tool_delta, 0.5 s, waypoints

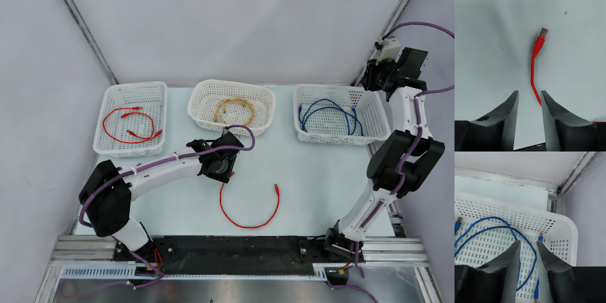R 490 618 663, -3 47 88, 99 -13 10, 20. L -35 770 357, 15 91 39, 94 0 -35, 27. Camera 854, -2 86 51, 100 2 0

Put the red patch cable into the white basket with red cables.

R500500500500500500501 L481503570501499500499
